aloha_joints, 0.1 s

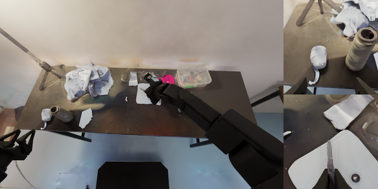R joints -50 35 72 -74 -60 14 31, 532 -110 51, 41 57 -71, 78 -62 -4, 7. L joints -31 -44 7 129 40 22 -33, 308 357 149, 87 1 -50, 1 -100 0, 55. Camera 229 -97 659, 43 2 -90, 1 -100 -2
[-0.545, -0.769, 0.118, 2.255, 0.690, 0.386, -0.569, 0.55, -0.871, 0.608, 1.251, -1.292, -1.041, 0.237, 0.545, 0.07]

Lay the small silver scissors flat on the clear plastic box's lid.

[-0.545, -0.769, 0.118, 2.255, 0.690, 0.386, -0.569, 0.56, -0.857, 0.638, 1.213, -1.404, -1.071, 0.052, 0.607, 0.02]
